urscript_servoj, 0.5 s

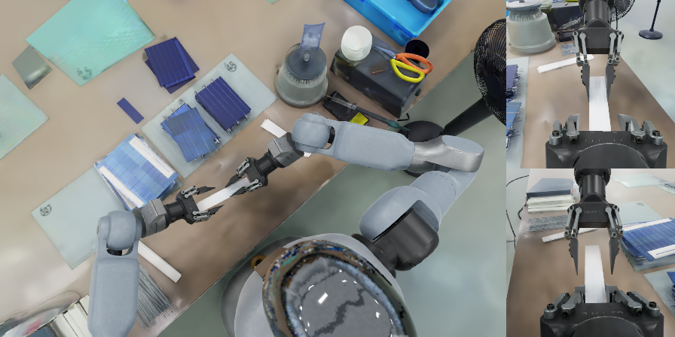R joints -61 34 8 118 24 -22 -47, 333 -60 90, 17 80 -58, 98 -21 0, 28. L joints 31 -46 15 -102 -18 17 67, 344 -17 87, -17 -80 -57, -98 21 0, 56. Camera 110 41 1176, 21 -17 -96, -64 -77 0
servoj([-1.0733, 0.6012, 0.1389, 2.0612, 0.4124, -0.3779, -0.8188]) # right
rq_move(185) # right
servoj([0.5372, -0.8016, 0.2607, -1.7750, -0.3108, 0.3025, 1.1778]) # left
rq_move(116) # left

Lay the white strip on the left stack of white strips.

servoj([-1.0733, 0.6000, 0.1387, 2.0610, 0.4131, -0.3764, -0.8180]) # right
rq_move(198) # right
servoj([0.5400, -0.8084, 0.2654, -1.7676, -0.3072, 0.2997, 1.1749]) # left
rq_move(205) # left
